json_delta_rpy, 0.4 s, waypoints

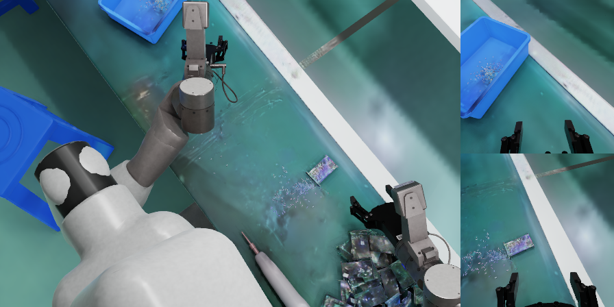R 412 -52 110, 23 70 -67, 94 -33 -1, 70. L 341 427 116, 51 59 -62, 78 -63 4, 57. Camera 105 21 1081, 13 17 -98, 80 -60 0

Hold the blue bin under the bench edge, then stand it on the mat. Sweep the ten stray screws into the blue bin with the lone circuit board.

{"right": {"position": {"x": -20.6, "y": 82.8, "z": -30.3}, "rotation": {"roll": -1.8, "pitch": 2.5, "yaw": 24.1}}, "left": {"position": {"x": -59.6, "y": 93.0, "z": -5.7}, "rotation": {"roll": -2.5, "pitch": 0.6, "yaw": 29.9}, "grip": 0.70}}
